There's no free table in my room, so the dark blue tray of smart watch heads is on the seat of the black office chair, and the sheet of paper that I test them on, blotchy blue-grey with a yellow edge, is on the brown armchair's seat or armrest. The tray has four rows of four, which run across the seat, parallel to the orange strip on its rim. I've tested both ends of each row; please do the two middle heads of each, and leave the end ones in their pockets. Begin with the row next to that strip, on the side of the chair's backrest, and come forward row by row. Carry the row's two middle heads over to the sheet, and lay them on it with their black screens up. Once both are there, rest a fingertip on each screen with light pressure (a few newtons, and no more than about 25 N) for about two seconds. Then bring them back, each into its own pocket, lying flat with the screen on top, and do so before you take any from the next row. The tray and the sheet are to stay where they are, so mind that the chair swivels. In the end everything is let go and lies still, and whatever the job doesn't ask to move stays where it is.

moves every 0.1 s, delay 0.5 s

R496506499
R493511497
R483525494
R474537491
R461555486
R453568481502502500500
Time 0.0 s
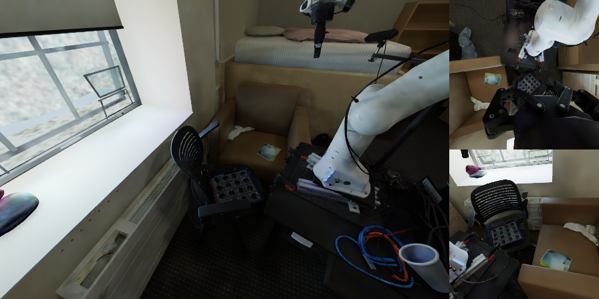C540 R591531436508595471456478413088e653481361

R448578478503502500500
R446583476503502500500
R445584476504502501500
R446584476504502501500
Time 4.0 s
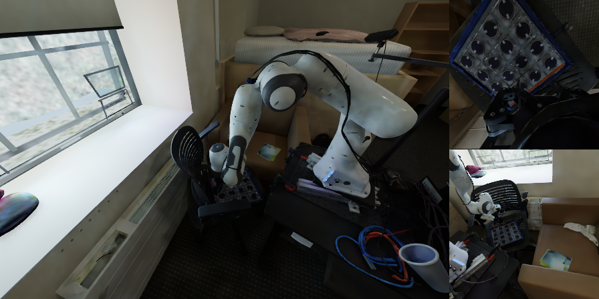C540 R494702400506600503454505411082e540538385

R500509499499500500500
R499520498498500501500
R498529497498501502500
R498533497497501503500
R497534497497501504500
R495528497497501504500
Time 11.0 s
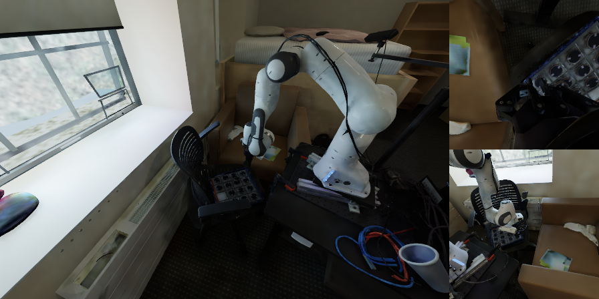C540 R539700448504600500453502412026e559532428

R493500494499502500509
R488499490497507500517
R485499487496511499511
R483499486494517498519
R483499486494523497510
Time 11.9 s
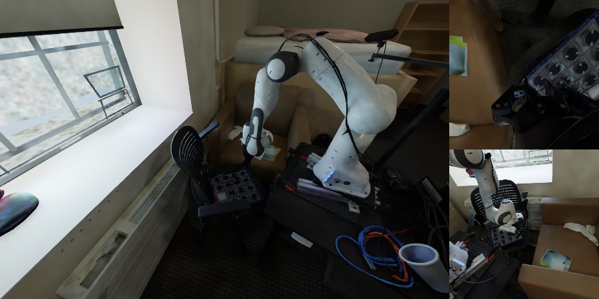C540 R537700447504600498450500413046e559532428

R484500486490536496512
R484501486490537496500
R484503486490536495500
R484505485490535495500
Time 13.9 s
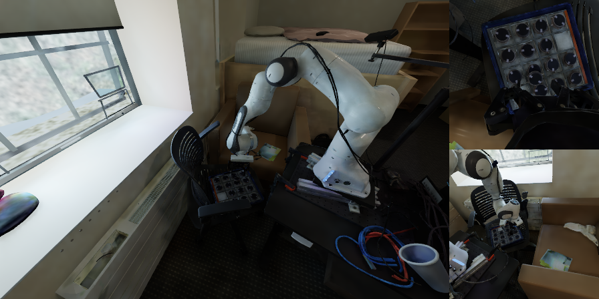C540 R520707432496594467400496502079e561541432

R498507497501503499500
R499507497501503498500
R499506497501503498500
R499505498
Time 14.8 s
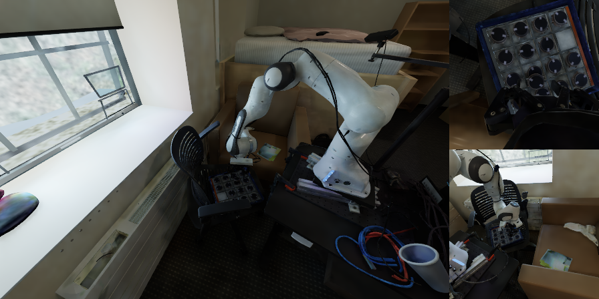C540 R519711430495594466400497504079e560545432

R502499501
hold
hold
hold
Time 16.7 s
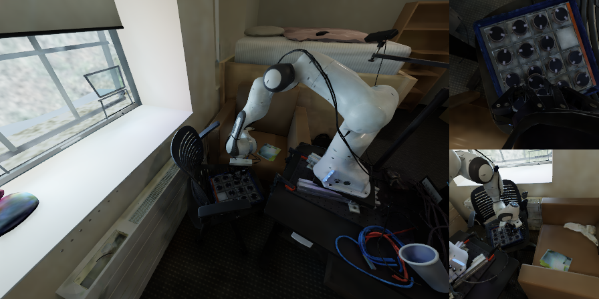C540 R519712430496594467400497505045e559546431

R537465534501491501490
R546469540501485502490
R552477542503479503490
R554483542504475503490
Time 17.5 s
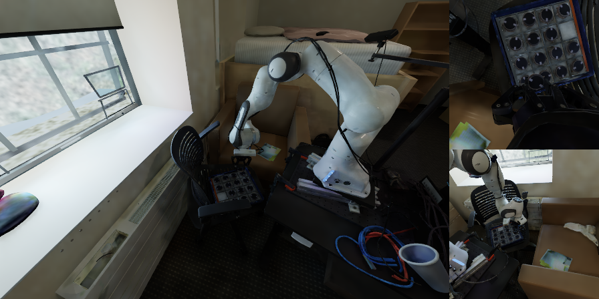C540 R526701444497596472400497498045e564535434

R548499543510462506490
R548499543510462506490
R548499544509463506490
R547499544509464506490
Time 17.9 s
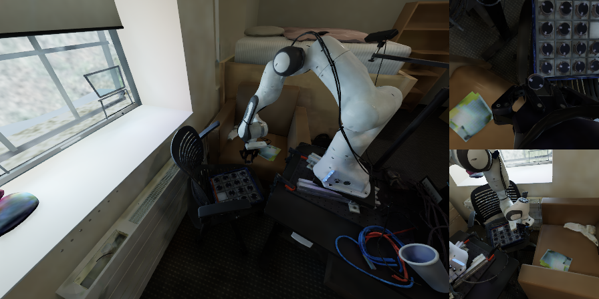C540 R542698459502597477404495472045e572531439

R546500545508468506490
R545501545507470506490
R544504545506475505490
R543506547505479505490
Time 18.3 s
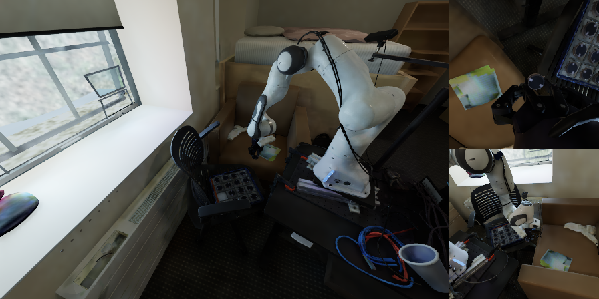C540 R557698473505599488420496440045e579531444

R541510549504486504490
R539514549503490503490
R530522541502493503490
R522527534500494503490
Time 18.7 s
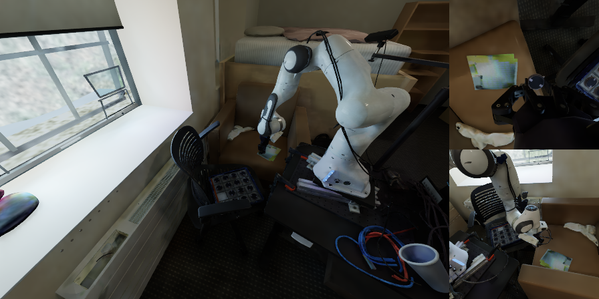C540 R573697487504600496440499420045e589531449

R508530521500495503490
R498532513499496503490
R492526507500496502490
R490520505500496502490
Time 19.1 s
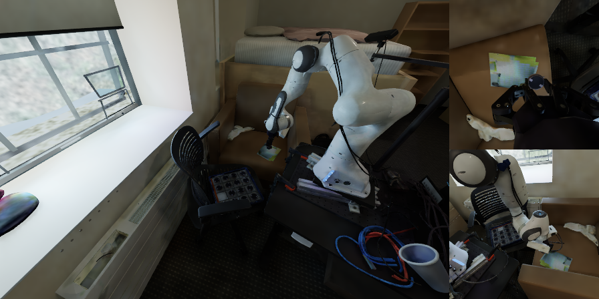C540 R588697500502600500449501414045e601532453

R491513504500496502490
R493509505500496502490
R493508504500496502490
R494508503500496502490
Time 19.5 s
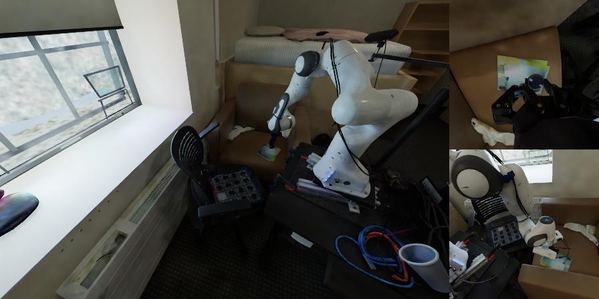C540 R594702506502600500450501413045e606538456

R495508502500497502490
R497506501
R500504501
hold
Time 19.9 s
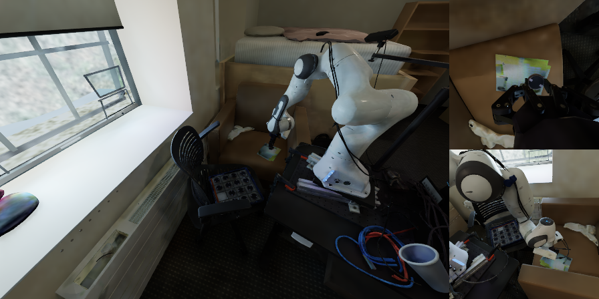C540 R593704506502600500450501413045e606541456

hold
hold
R499498499
R499498499
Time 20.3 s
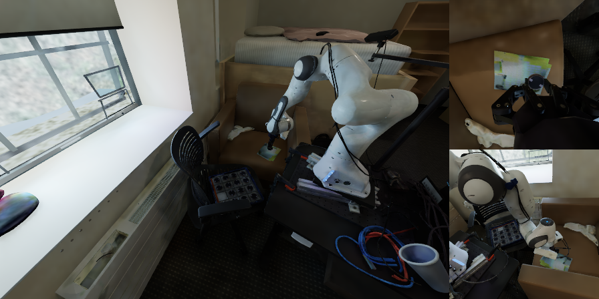C540 R591706507501600500453501412045e606543457

R499498499
hold
hold
hold
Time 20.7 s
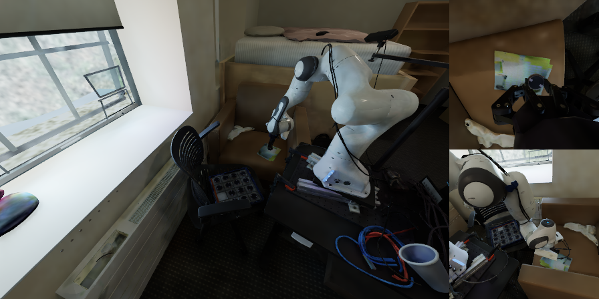C540 R592706507500600501453500412045e608543457

hold
R500504499
R500510500
R499524501501500501490
R499537502502500503490
R498544504503500503490
R498547506503500504490
R498540508503500504490
R498532509503500503490
R498521510503500502490
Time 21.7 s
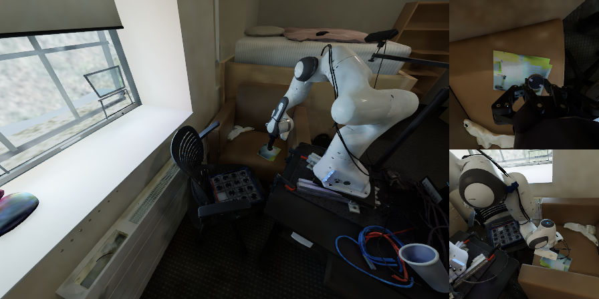C540 R591707507500600500453500411045e608544457

R498513509503500502490
R497508508503500502490
R498506506503500502490
R498506505503500502490
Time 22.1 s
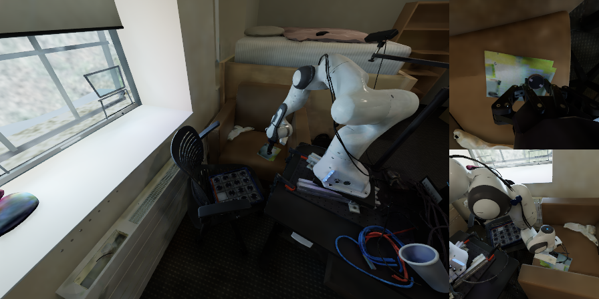C540 R591718506498600500453499412045e608554458

R499506504
R499506502
R500504502
R500502501
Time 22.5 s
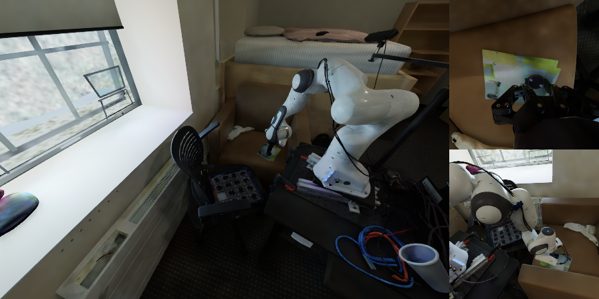C540 R591721507498600501453499412045e609558458

hold
hold
hold
hold
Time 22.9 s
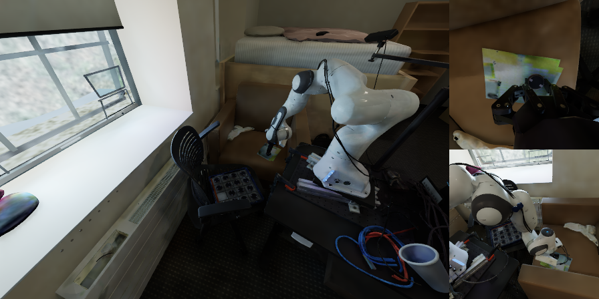C540 R591722508496600503453501412045e609559458

hold
hold
R501499499499500499534
R501499499499500499534
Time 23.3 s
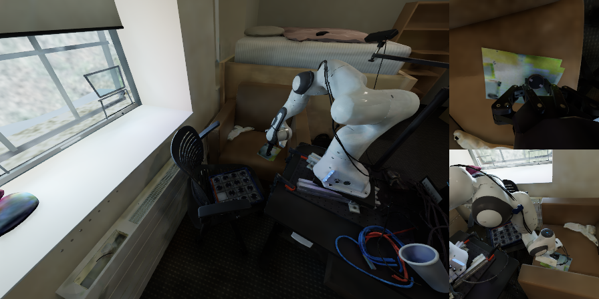C540 R591723508496600503453501412045e610560458

R501495499499500499534
R501492499499500499525
R501483498499500499515
R501475497499500499506
R495461489
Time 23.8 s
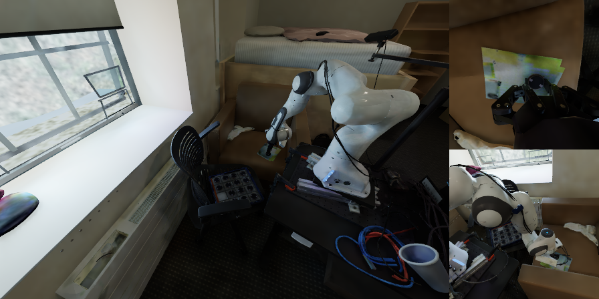C540 R591723508496600503453501412050e610560458

R489449480
R471444463
R456443447
R442453433498502498500
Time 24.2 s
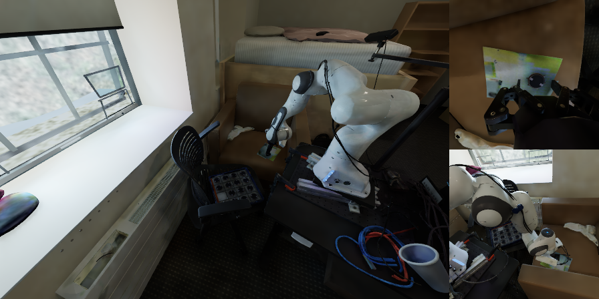C540 R591722509496600504453501412079e610559458

R436463424498502497500
R436475423498503496500
R439483426499504495500
R441487430500505494500
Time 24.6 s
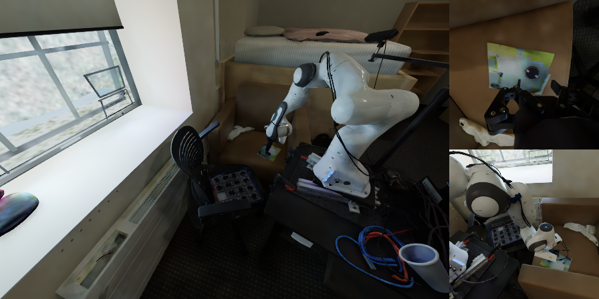C540 R586712507495600504455501411079e606550457

R441489434501505494500
R441489437501505495500
R440489439501505495500
R440490440501505495500
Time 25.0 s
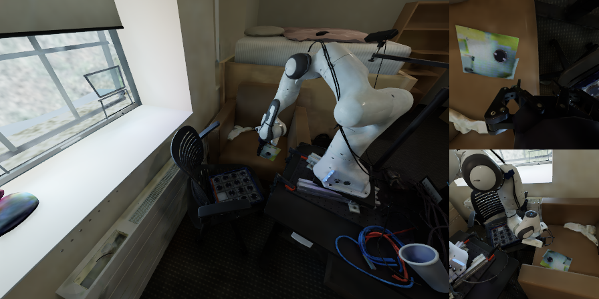C540 R563704486494600501457499410079e590539451

R441490441501505495500
R440491441501505495500
R438493443501505495500
R436495444500505495500
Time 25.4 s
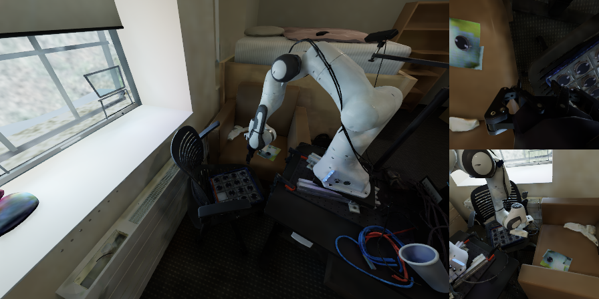C540 R541704464497600500457499410079e569537439

R435498445500505495500
R437505449501505495500
R441512453501505496500
R453524463501504496500
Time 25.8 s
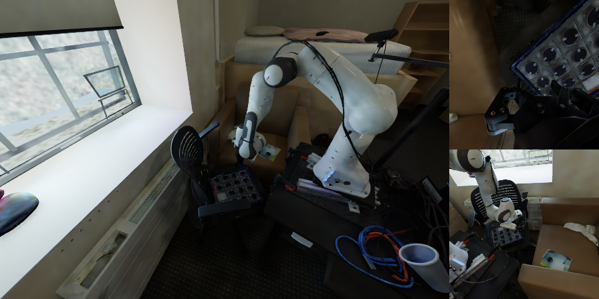C540 R521703444499600500457499410079e555536423

R463535472501504497500
R479539488501505497500
R490540499502505498500
R497533505502505498500
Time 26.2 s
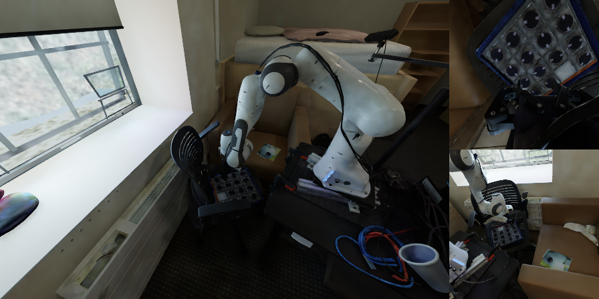C540 R503701427501600499457499410079e546536407

R499526506501505498500
R498516504501504499500
R497509502501504499500
R497505501501504499500
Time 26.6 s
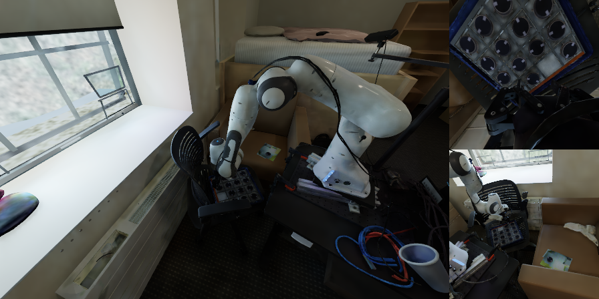C540 R490708414502600499457500410079e541545397

R498503501501504499500
R499502501501504498500
R500502501501504498500
R501502500501504498500
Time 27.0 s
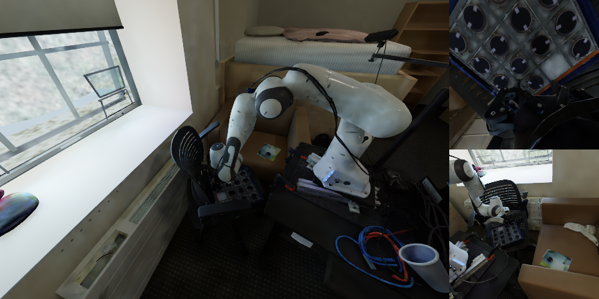C540 R490715415503600500457501410079e541552397

R501502500
hold
hold
hold
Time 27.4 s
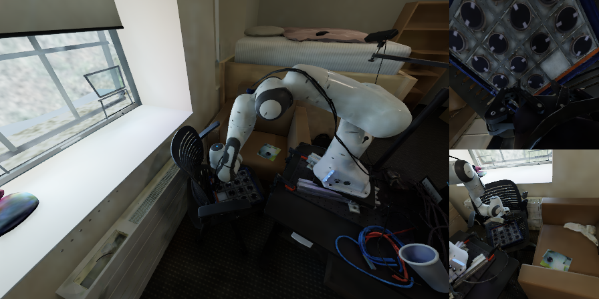C540 R489715415502600500456501410079e540553397

hold
hold
hold
hold
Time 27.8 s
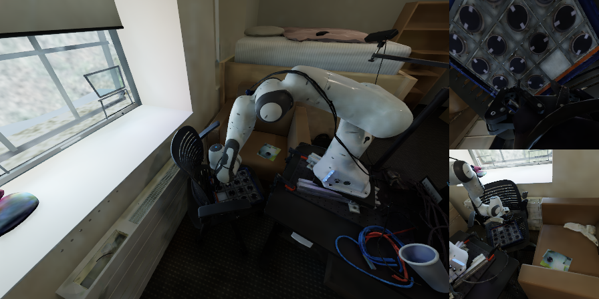C540 R489716415504600501453502412079e540553395

hold
R500500499499500500460
R500500498499500500460
R500500498499500500460
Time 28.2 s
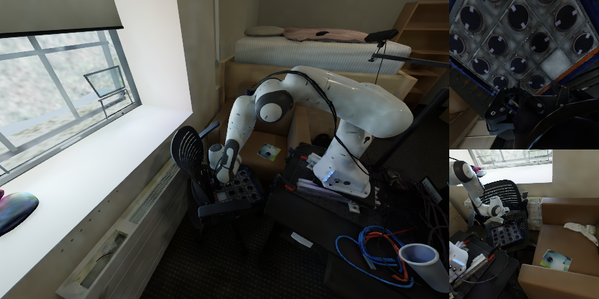C540 R489716415504600501453503412079e540554395

R500500498499500500461
R500500498499500501470
R500500498499500501480
R500496498500500501482
R500493498500500501482
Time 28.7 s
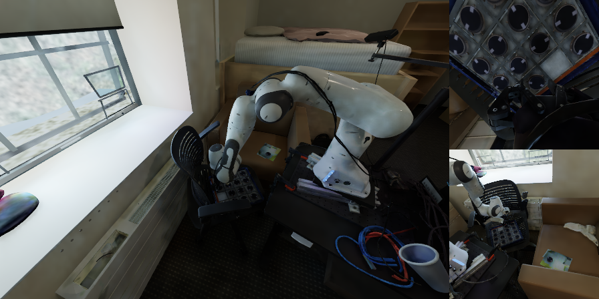C540 R489716415504600501453503412061e540554395

R500483499500499500482
R501474500
R511461510
R523450520
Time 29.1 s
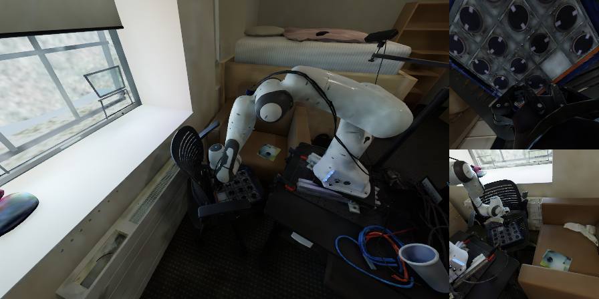C540 R489716415504600501453502412045e540553395

R543450539
R560453555500498500490
R572463567
R578472571501497502490
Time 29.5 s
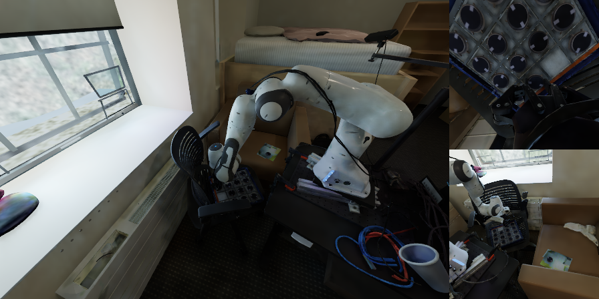C540 R488714415503600501453502412045e540552396

R578480569501497503490
R575485565501496503490
R572487563501496503490
R569488564501496504490
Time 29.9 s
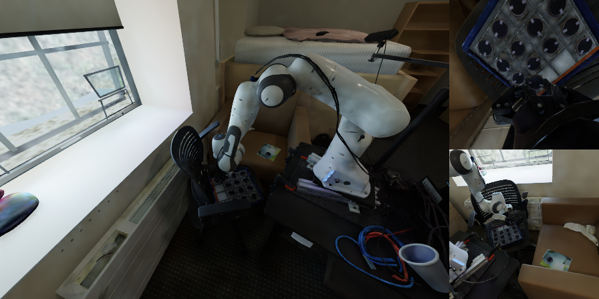C540 R497704427504600500451502413045e543542403

R566488564501496504490
R565488566501496504490
R565488567501496504490
R563488568501496504490
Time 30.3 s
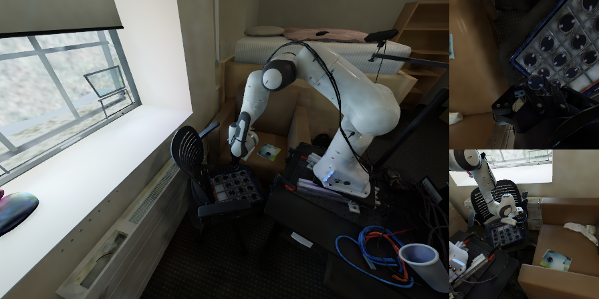C540 R520701451504600501450503413045e553536421

R561490569502496504490
R561492570502496504490
R560498570501496503490
R560505571500496503490
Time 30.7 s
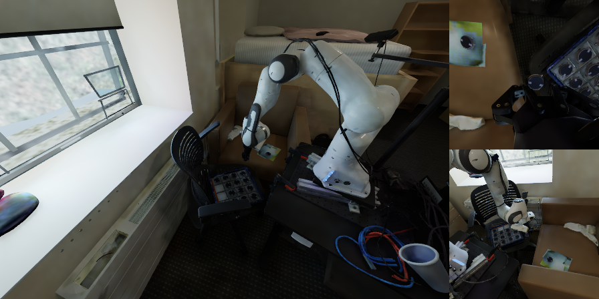C540 R541701473502600501450502413045e568536437

R554519568500496502490
R549531565501496502490
R534545551501495502490
R520554538501495501490
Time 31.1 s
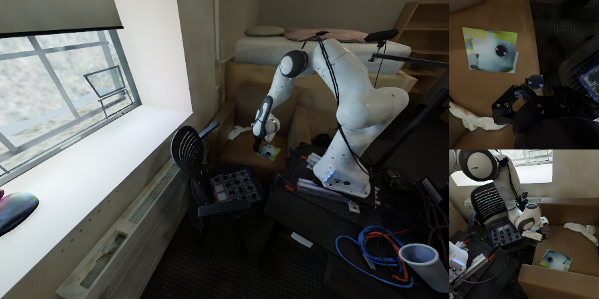C540 R562699495499600502450502413045e586536449

R506554524501496501490
R497549516502496500490
R493539511502496500490
R493530509502496500490
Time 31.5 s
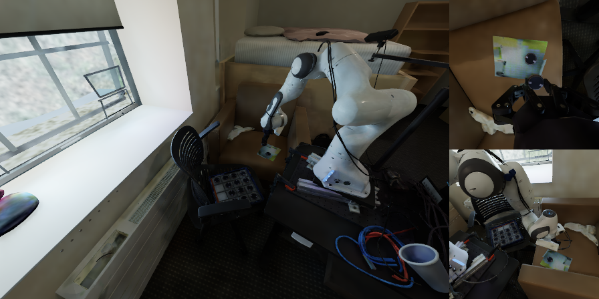C540 R581701514497600502450500414045e602542456

R495521508502495499490
R496516507501495499490
R497510506501495499490
R497506505501496499490
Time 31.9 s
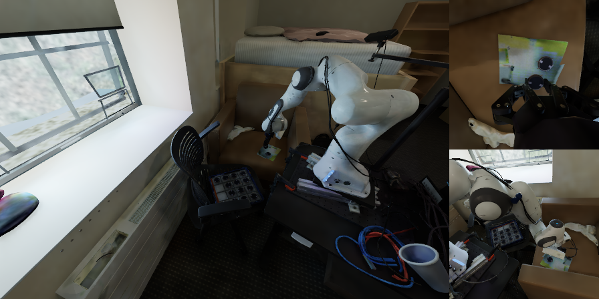C540 R586714520496600501450499414045e608556458

R497504504501496499490
R497503502501496499490
R497502501501496499490
R497502501501496499490
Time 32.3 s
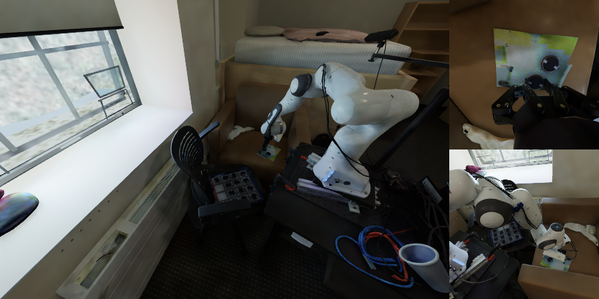C540 R585721522496600502450499413045e607563457

R498502501501496499490
R499502501
hold
hold
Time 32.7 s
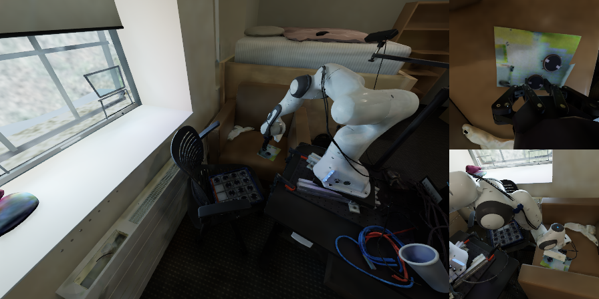C540 R585721522495600502450500413045e607565457

hold
hold
hold
R501499500500500500516
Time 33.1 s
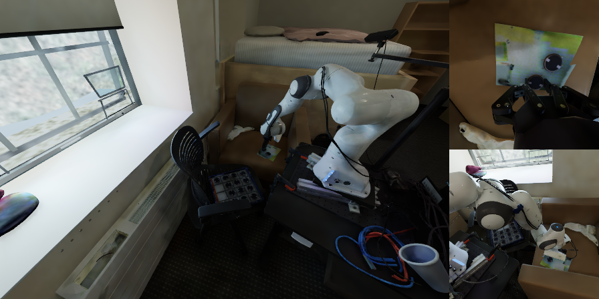C540 R584722523496600503453500412045e607566457

R501498500500500500516
R501494500500500500516
R501489499500500500508
R501484499
R501478498
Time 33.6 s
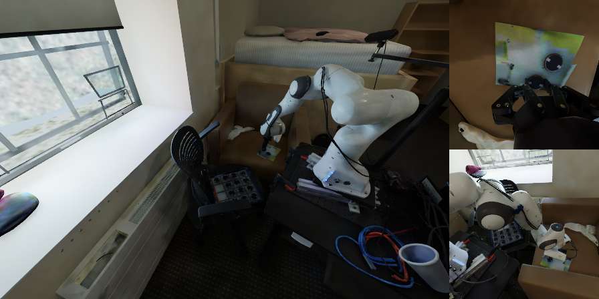C540 R584722523496600503454501411045e607566457

R501478497500500500474
R502480494499500500474
R502485491499501500460
R502490490499501500460
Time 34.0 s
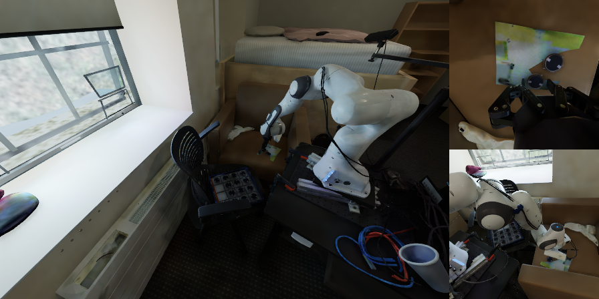C540 R584722523496600503454501411061e607566457

R502496490499501500462
R502500491499501500472
R502504493499501500482
R502508494499501500492
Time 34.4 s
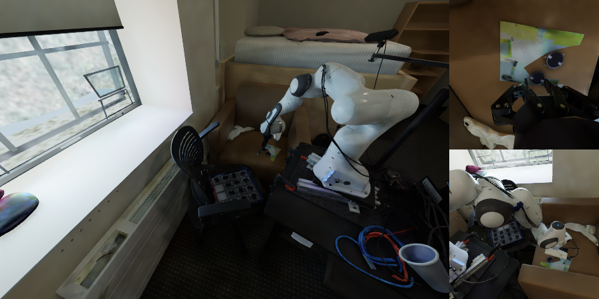C540 R584718525496600504454502411042e607563457

R501512495
R501515497
R501512499
R500508500
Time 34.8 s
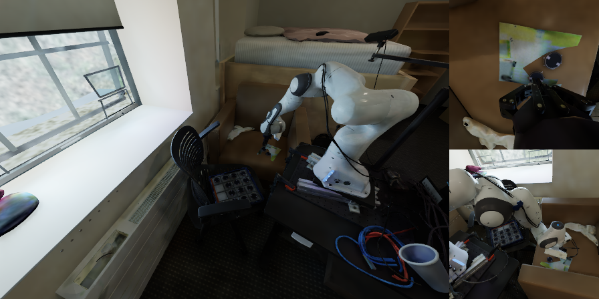C540 R584718524496600503454501411004e607563457

R500505501
R500505500
R500505499
R500505498
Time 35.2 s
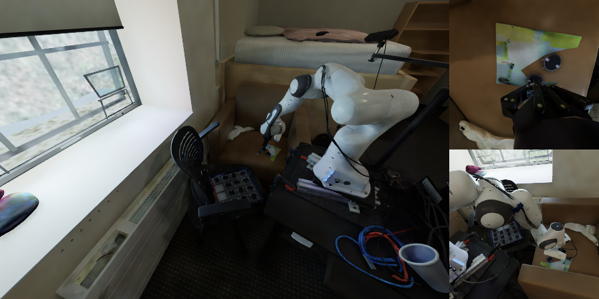C540 R584721522496600502454500411000e607564457

R500505498
R500504498
R500504498
R500504498
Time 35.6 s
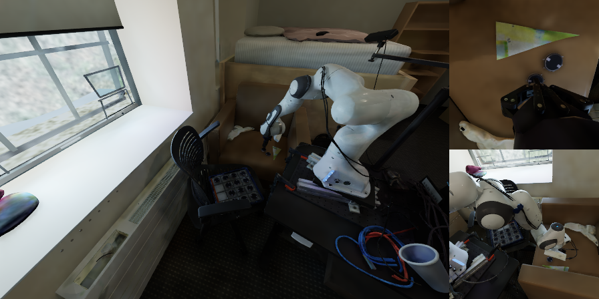C540 R584721523496600503454501411000e607565457

R500504498
R500504498
R500504498
R500506498
R500507498
R500507498
R500507498
R500507498
R500507498
R500507498
R500507498
R500507498
R500507498
R500507498
R500507498
R500507498
R500507498
R500507498
R500507498
R500507498
R500507498
R500507498
R500507498
R500507498
R500507498
R500507498
R500507498
R500507498
R501493498
R501479497
R504472493
R506466487
R513468473
R519472461
R523481454
R523487451
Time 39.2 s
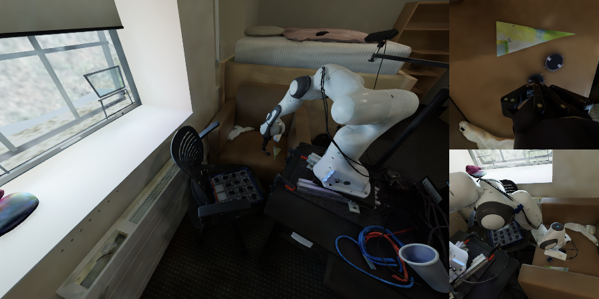C540 R584721523496600503454501411000e607565457

R517492462
R511494473
R506495485
R503497493
